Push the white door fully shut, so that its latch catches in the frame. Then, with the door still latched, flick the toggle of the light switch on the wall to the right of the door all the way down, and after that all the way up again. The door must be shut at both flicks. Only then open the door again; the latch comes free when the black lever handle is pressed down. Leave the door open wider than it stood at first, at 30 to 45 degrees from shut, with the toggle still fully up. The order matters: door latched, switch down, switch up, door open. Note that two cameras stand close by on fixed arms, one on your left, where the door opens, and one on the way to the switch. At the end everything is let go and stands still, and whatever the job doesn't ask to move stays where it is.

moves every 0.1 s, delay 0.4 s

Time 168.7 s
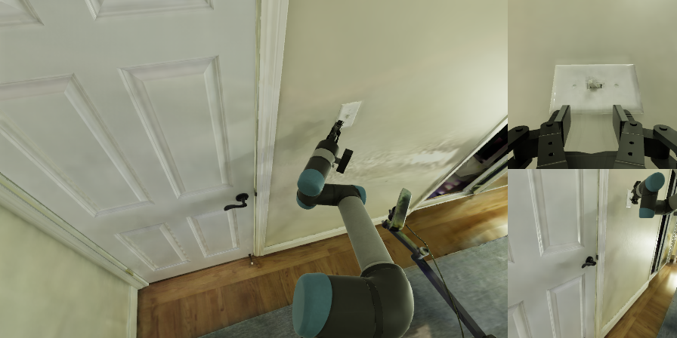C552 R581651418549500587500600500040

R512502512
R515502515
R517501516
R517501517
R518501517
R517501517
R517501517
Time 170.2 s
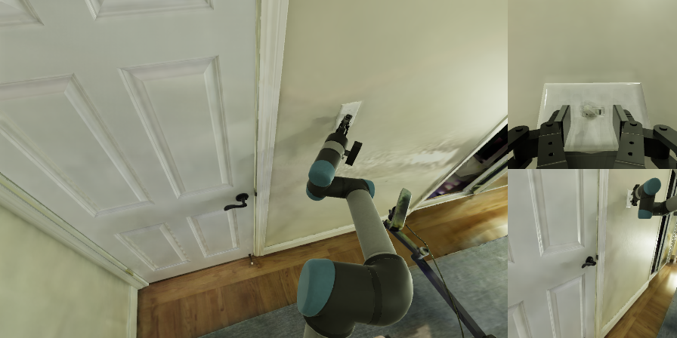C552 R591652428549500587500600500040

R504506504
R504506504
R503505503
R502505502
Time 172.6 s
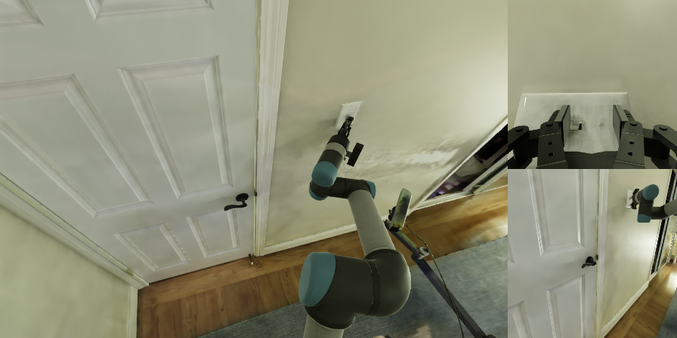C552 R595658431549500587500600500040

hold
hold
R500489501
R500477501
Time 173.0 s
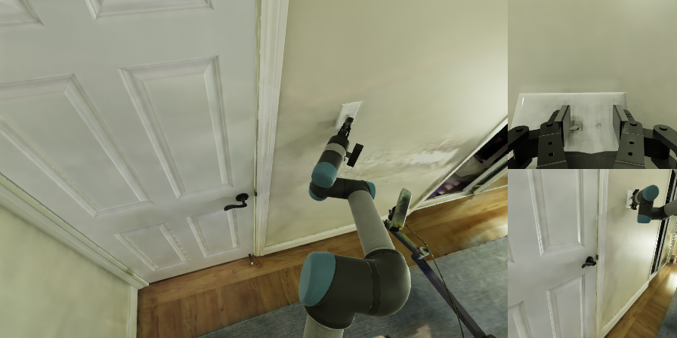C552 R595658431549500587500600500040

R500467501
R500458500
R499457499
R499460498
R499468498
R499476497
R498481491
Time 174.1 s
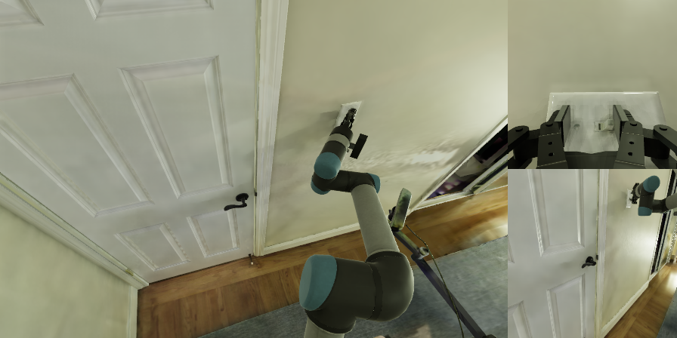C552 R595648432549501587500600499040

R486454434501489500500
R489459444501491500500
R490456438501488500500
R491454434501486500500
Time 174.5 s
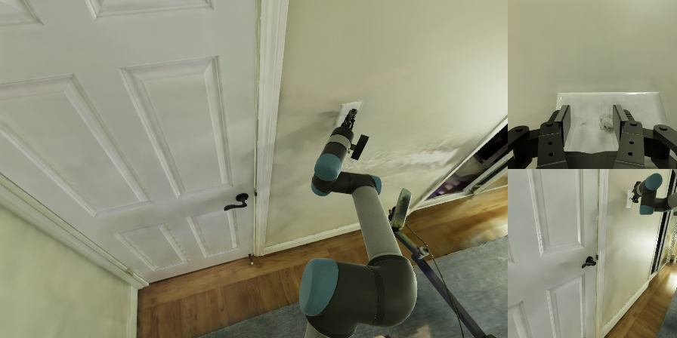C552 R593646426548501588500600499040

R492449427501483500500
R494458440501486500500
R495469456501490500500
R497480473501494500500
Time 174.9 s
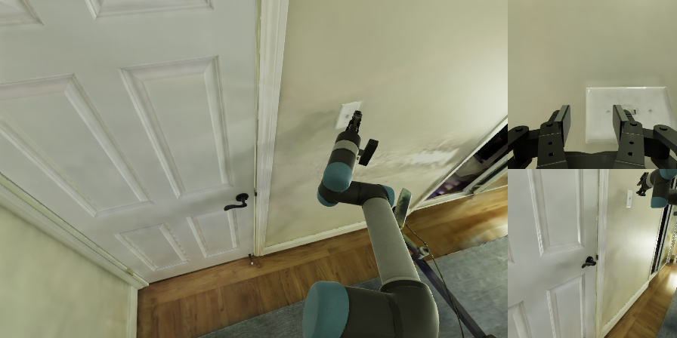C552 R591637412540501592500600499040

R498487485
R499491491
R500492495
R500494496
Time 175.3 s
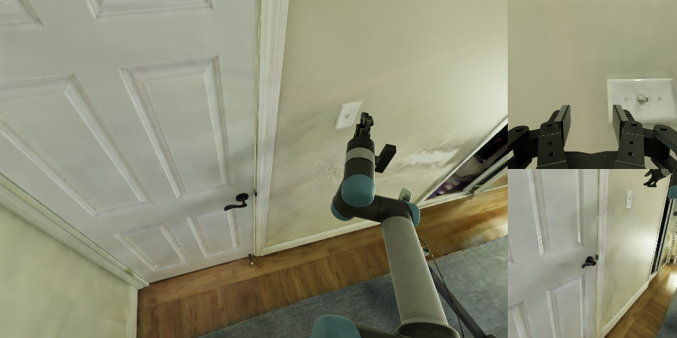C552 R589629400529501596500600499040

R500495498
R500498499
hold
hold
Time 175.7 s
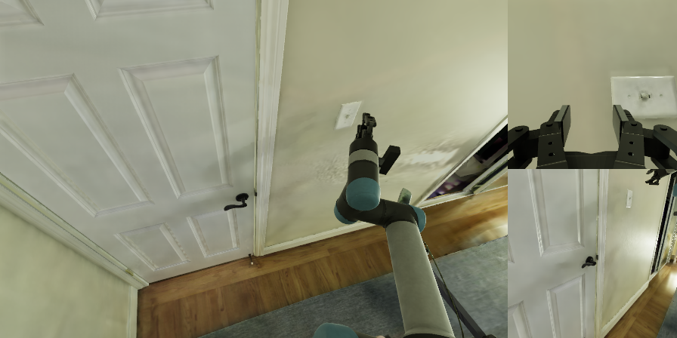C552 R589627397528500596500600500040

hold
hold
hold
hold
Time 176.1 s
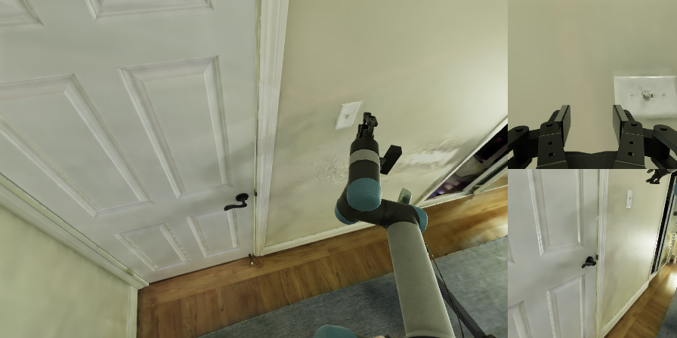C552 R589626397528500596500600500040

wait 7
R486516507498497501500
R448561521491490502500
R391626532482479504500
R398619529483480504500
R417596521486484503500
R377637510481477503500
R402609504485482502500
R420588501488485502500
R375636482480477502500
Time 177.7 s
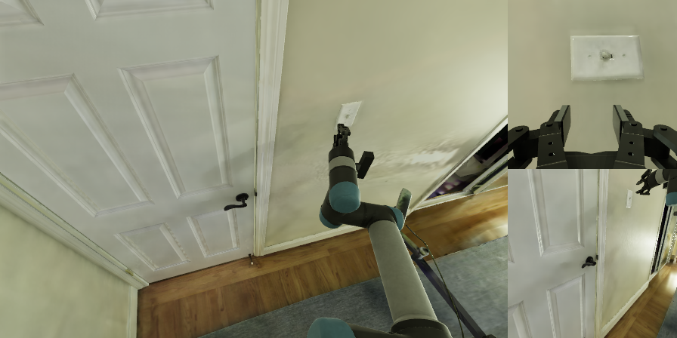C552 R568650405514512598498599488040

R399610482484481501500
R417590483487485501500
R380630457480477501500
R405603462484482501500
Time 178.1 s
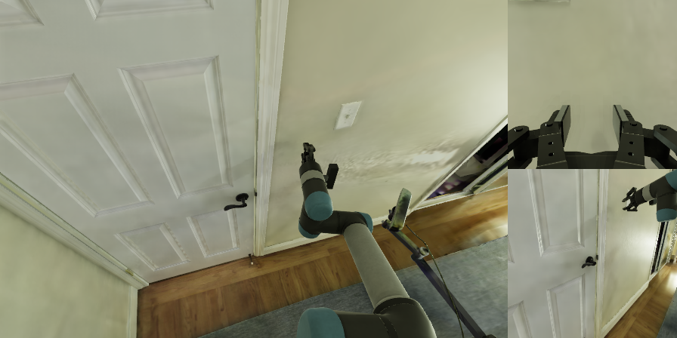C552 R546675406500524597499597476040

R424583467487485500500
R399612441482480500500
R422587451486484500500
R438570459489487500500
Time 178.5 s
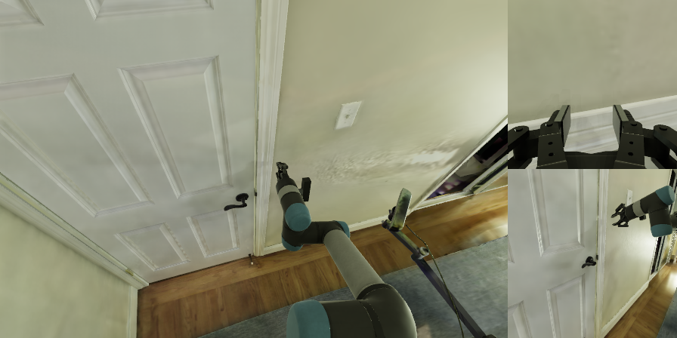C552 R520702400483537591503593463040

R428583442486485499500
R434577442487486499500
R447563451490488499500
R464544465493492499500
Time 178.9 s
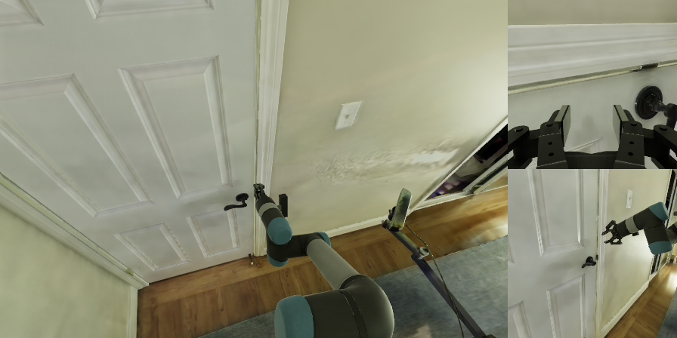C552 R499724390471548583508588452040

R480525479496495500500
R491513489498498500500
R496507494
R499504497
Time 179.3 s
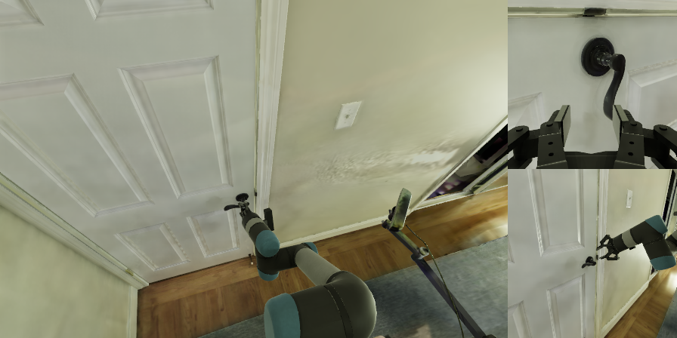C552 R485741377463555574514583446040

R500503498
hold
hold
hold
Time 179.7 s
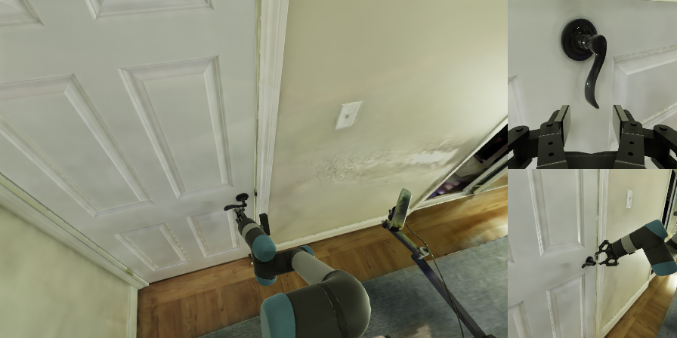C552 R483743376462556573515582445040

hold
hold
R498501506498499500500
R496503511497498501500
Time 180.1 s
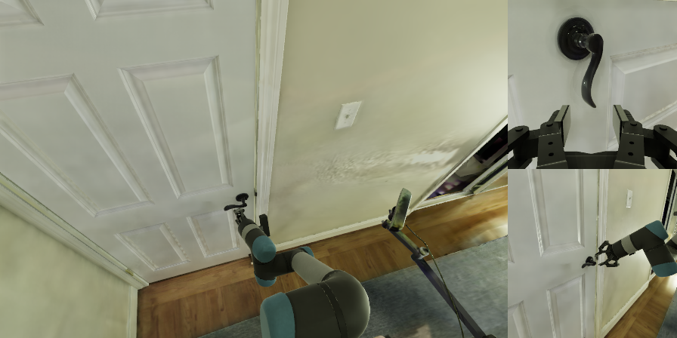C552 R483744375462557573515582445040

R494506516495497501500
R494508519494496502500
R494508520494496502500
R493509521494495502500
R493510521494495502500
R492510521493495502500
R492511521493495502500
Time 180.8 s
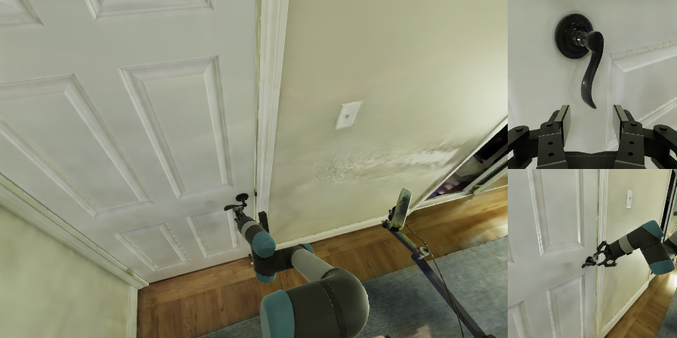C552 R481745379459559570516580442040

R492511520493495502500
R491511520493495502500
R491512519494496501500
R490513518494496501500
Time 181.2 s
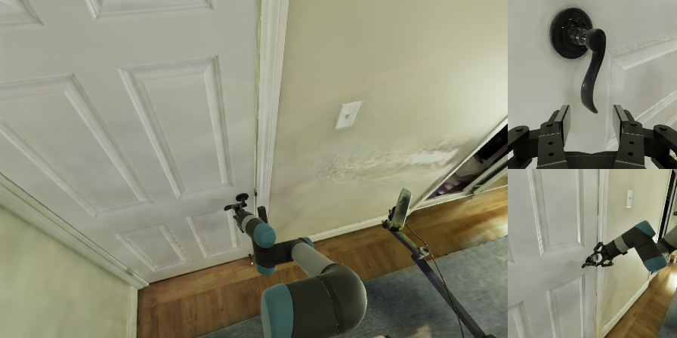C552 R479748383455562564517577438040

R490514518495496501500
R490514517495496501500
R491513515496497501500
R492511513497498501500
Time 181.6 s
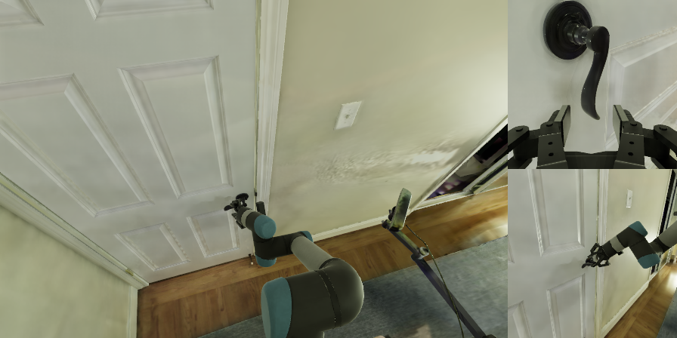C552 R477751388452565559518573434040

R495508510499499500460
R497505507499500500460
R499503504500500500460
R499501503
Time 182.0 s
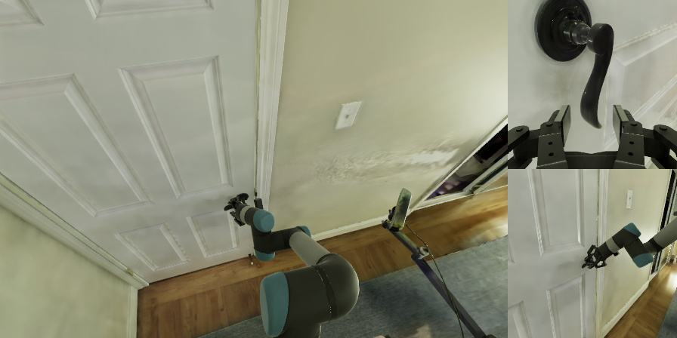C552 R474754391449566555519571432040

R499500502500500500469
R499500501500500500482
R500500500500500500482
R500500500500500500482
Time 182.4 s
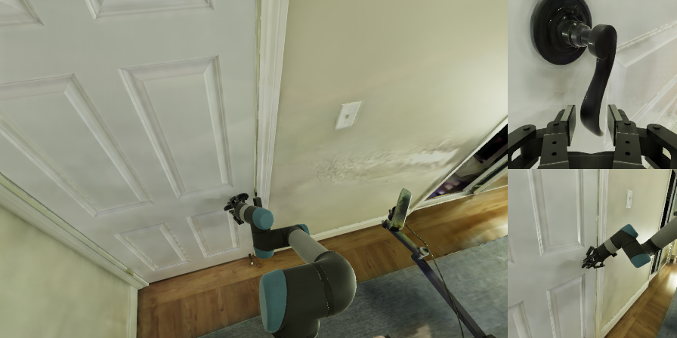C552 R474755392449567555519570432018

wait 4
R500505500502500492490
R499510500505500484490
R500515500507500476490
R500519500508500471490
R502520501509500468490
R503521501509500467490
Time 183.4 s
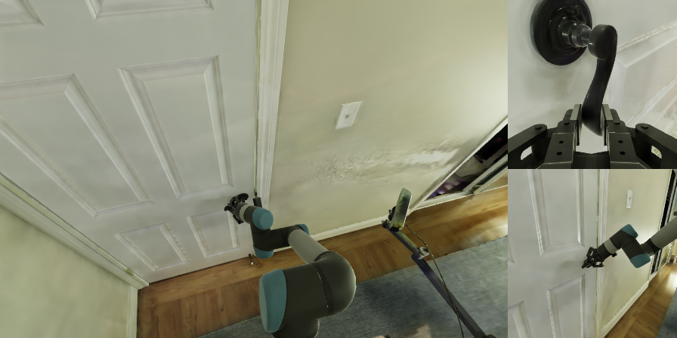C552 R474756392453568556523571433018

R504521502509500467490
R506520502509500466490
R507520502509500466490
R508519503510500466490
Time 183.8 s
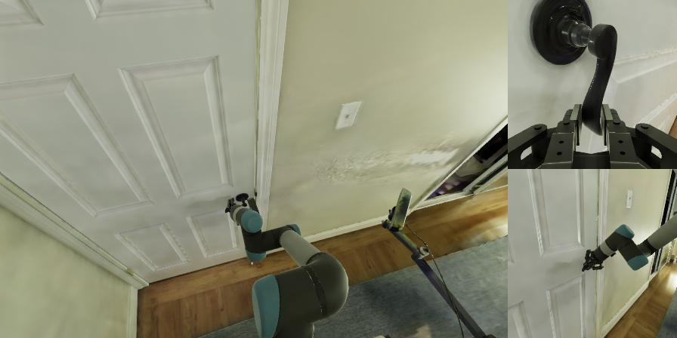C552 R473760392468573560538568437018

R510519503510500466490
R511518503510500466490
R510515503508500471490
R509512503506500477490
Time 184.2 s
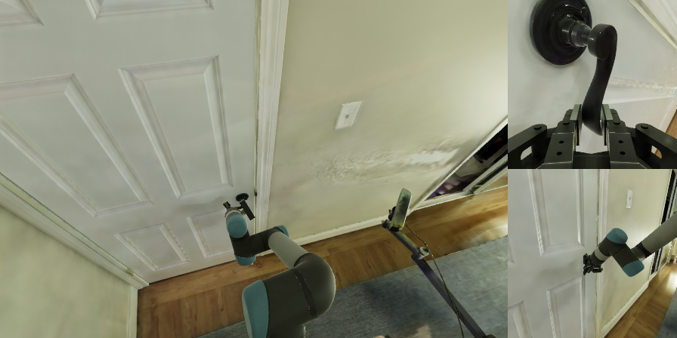C552 R475765393489575566556559442018

R507508499504501484490
R506506495502501490490
R505504489501502495490
R505503484500503499490
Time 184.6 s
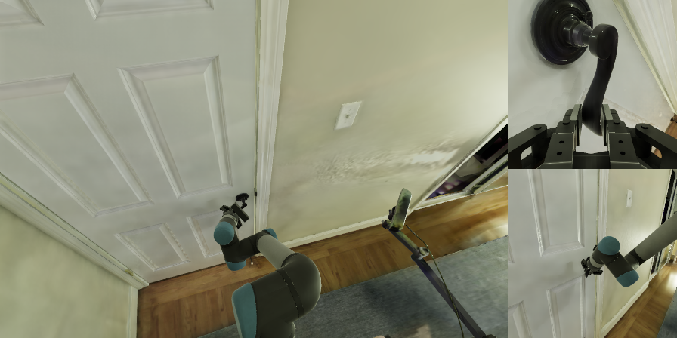C552 R477769394508570571570547446018

R506502479499504501490
R505501476499504502490
R505501475499504502490
R505501474498504502490
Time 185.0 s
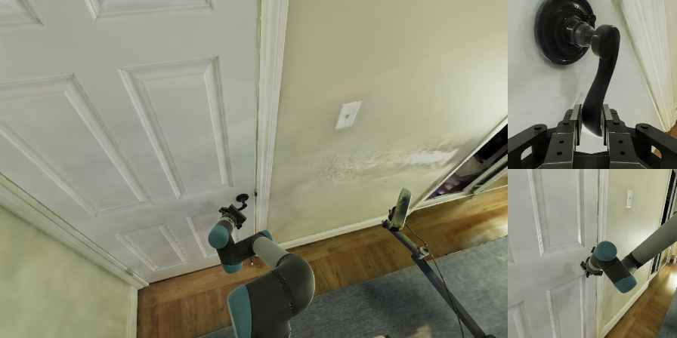C552 R478770392513567573573543447018

R505501474498504503490
R504501479498503502490
R503499479498503504490
R501498478498503506490
